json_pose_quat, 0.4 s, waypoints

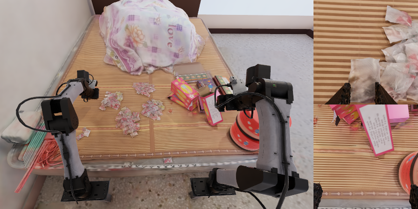R 273 -354 310, 47 -1 -88, 1 -100 2, 94. L 547 374 71, 44 2 -90, 2 -100 -1, 27. Camera -102 -9 801, 62 -4 -78, -3 -100 2
{"right": {"position": [0.273, -0.354, 0.310], "rotation": [0.009, 0.971, 0.007, 0.240], "gripper": 0.094}, "left": {"position": [0.547, 0.374, 0.071], "rotation": [0.008, -0.974, -0.009, -0.226], "gripper": 0.027}}

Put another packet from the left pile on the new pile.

{"right": {"rotation": [0.008, 0.971, 0.007, 0.240]}, "left": {"position": [0.399, 0.384, 0.076], "rotation": [0.007, -0.979, -0.024, -0.204], "gripper": 0.024}}
